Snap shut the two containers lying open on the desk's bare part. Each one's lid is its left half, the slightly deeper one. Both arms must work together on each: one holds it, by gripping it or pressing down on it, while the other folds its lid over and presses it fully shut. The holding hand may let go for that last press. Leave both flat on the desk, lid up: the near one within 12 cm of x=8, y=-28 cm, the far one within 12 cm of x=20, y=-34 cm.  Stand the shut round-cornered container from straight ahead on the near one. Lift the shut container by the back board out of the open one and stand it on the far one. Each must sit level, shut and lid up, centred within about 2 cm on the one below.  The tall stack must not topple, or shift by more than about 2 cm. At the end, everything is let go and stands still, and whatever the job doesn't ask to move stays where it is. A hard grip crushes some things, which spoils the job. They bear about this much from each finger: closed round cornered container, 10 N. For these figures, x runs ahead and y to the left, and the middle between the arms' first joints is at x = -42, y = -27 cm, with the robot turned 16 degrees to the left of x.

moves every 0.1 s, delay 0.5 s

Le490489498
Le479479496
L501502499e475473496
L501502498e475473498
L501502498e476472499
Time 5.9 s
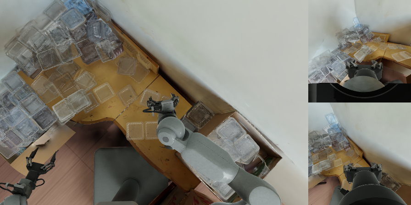C582 R501777299491582557599500516090e581710203 L363814238516557581597505478089e366769092

L501502498e476472501
Le472468503
Le471465505
Le469463507
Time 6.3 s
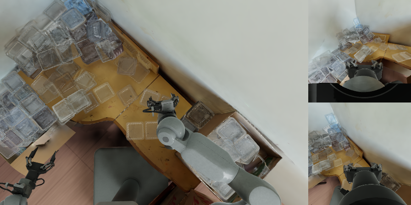C582 R501777299491582557599500516090e581710203 L363813238516556581597505478089e359762092

Le469461510
Le472465511
hold
hold
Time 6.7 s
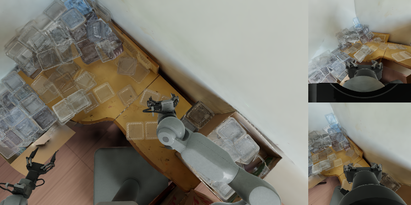C582 R501777299491582557599500516090e581710203 L363814238516557581597505477089e352753092

hold
hold
hold
hold
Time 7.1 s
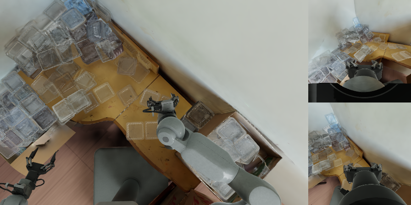C582 R501777299491582557599500516090e581710203 L363814238516557580597505477089e345744094

hold
hold
hold
hold
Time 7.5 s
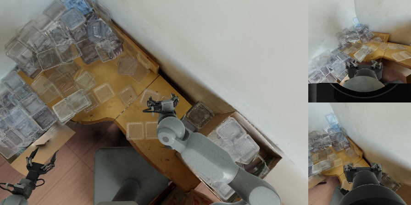C582 R501777299491582557599500516090e581710203 L363814238516557581597505477089e343742095

R499511495499495497460 L514505502496501501460
R498523490498489495460 L528509503492502502460
R499525488497490495460 L532506504493503501460
R501525488497491495460e500496498 L531506504493503501460e471500531
R498527488497488494460e498489499 L534509504492502502460e464499543
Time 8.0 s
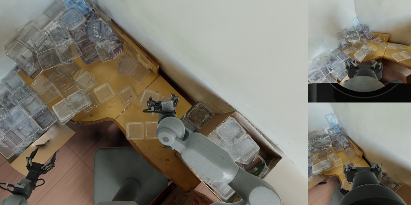C582 R501777299491582557599500516090e581710203 L363814238516557581597505478089e341742097

R500523490498490495465 L531508503493503502466
R499522490498490495481 L532508503493503501481
R499525488497488494500e492475504 L533509504492503502500e465496566
R500521490498490494500 L531506503494503501500e465483570
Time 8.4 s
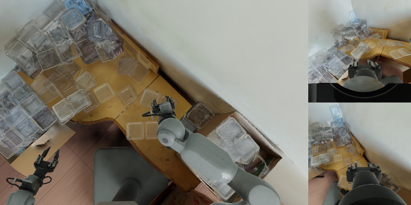C582 R500786295489584553595494530036e581710202 L373818239515567573597505476035e334744105

R501520491499490494500 L529509502494503502500
R498525488498488494500e491487508 L532512502494503502500
R500523488497490494500e489483509 L524510502495504503500
R500521490498489494500 L532511504496503500500e511406659
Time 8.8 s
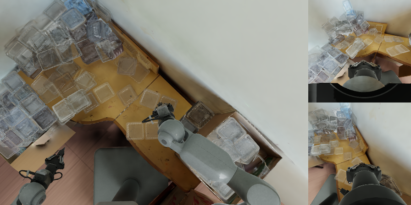C582 R499796290486587548588488546000e580706203 L386822240515575564596504473000e321744126

R499524491498488494500 L538511507498503499500e518383687
R500524489497491494500e485485514 L526514503497502502500e524373686
R500525488497490494500e480480516 L528519502497502503500e536379691
R500525490498487493500 L533522503498502503500e549385694
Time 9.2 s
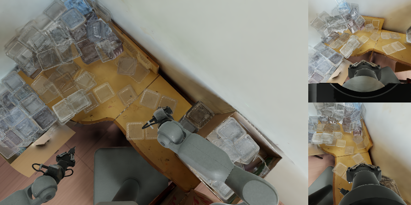C582 R499805286487589543579483559000e576700205 L396826239514581557595505469000e313741152

R501522491498490494500 L531521502498503503500e554389685
R500524489498490494500e477485519 L531524502500504504500e563396680
R498527488497488494500e469481523 L529526504502504504500e571408669
R502522490497489493500 L518525504503504506500e571418646
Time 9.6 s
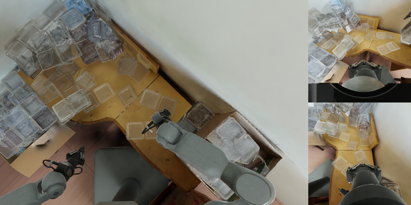C582 R498814283487591539567479571000e572696210 L408828241519581555594500467000e314747167

R501522492498489494500 L506528508507503509500e572438619
R499527489498488494500e467491523 L501529513510503509500e567467585
R500525488498490494500e464488523 L507521507506504505500
R502524488497489493500 L521517501505502499500
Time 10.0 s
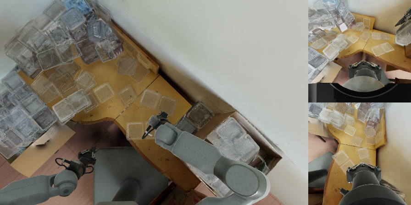C582 R498825278488593534551477583000e563691218 L428833239528580553593492464000e325741200

R500526488497488493500 L528517501507502497500
R500524490498490494500e470501519 L525516499505502498500e538517523
R498524489498489495500e467502520 L525516501505502498500e542514523
R501524490498488494500 L526516502507503498500
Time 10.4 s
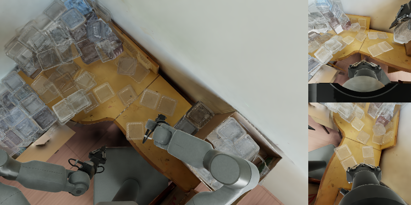C582 R497833275490595530538475589000e553689225 L432842242524577559592501461000e343734228

R500523489497490494500 L523517500506503498500
R500514493498495496500 L512511500503501499500
R500511494499495497500 L510507501502501499500e520505507
R500511495499494498500e482503508 L513506501503501498500e522506507
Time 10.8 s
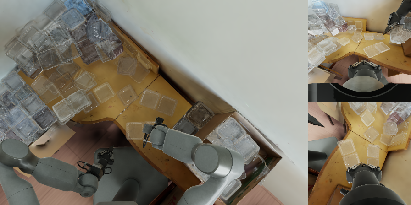C582 R497842271493596527522475594000e543689232 L443847243529571565591500459000e355742235

R500512495499495498500e481503508 L512507502504501499500
R501510496499496497500 L509508501
R499508496499496498500 L508506501502501500500
R500506497499497498500 L507503501
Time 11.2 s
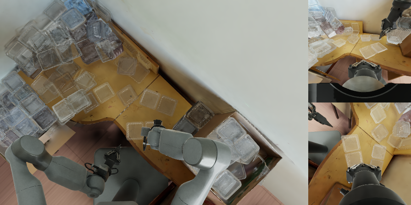C582 R497848268496597524510477597000e535691237 L450852242532566568591500458000e365749238

R501506498 L507503501502501499500
R500506498500498499500 L507502501
R500505498500497499500 L505503501
R500505498499497499500 L506503501501501499500
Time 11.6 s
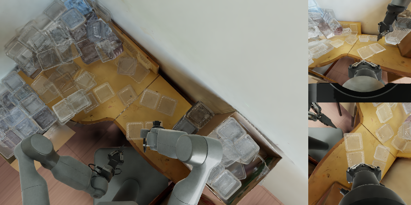C582 R496852266497597522504478597000e530693240 L454855243533563570590501457000e371752239

R500504498 L505502501e500507497
R500502499 L503501500
hold
hold
